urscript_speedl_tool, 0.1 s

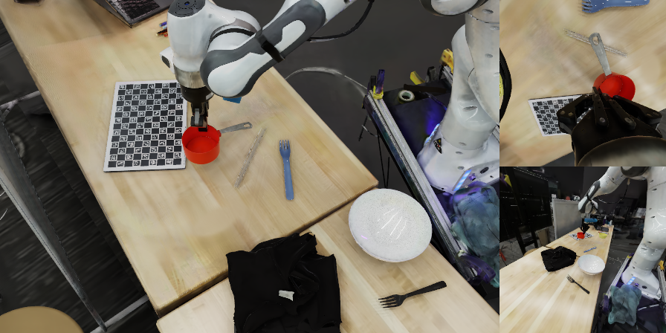R -111 937 765, 2 100 -1, -6 -1 -100, 4. Camera 1030, 0 82 57, 100 0 0

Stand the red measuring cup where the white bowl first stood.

speedl(in_tool([0.021, 0.120, 0.005, -0.01, -0.03, 0.98]), a=5)
rq_move(254)
